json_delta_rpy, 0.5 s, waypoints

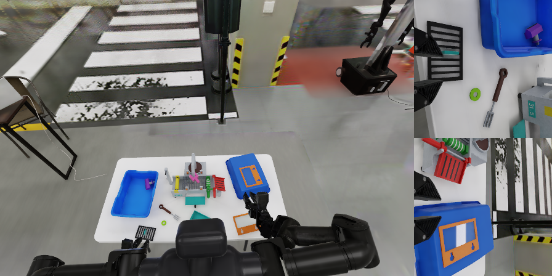R 377 -264 237, 83 10 -54, 8 -100 -6, 22. L 213 333 66, 71 -18 -68, -22 -98 2, 33. Camera -77 -35 1304, 64 -1 -77, -5 -100 -2

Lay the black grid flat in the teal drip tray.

{"right": {"position": {"x": -0.1, "y": 0.1, "z": -0.1}, "rotation": {"roll": 0.0, "pitch": -0.1, "yaw": 0.0}}, "left": {"position": {"x": 1.7, "y": 25.2, "z": 3.6}, "rotation": {"roll": 1.2, "pitch": 2.0, "yaw": 1.5}, "grip": 0.30}}
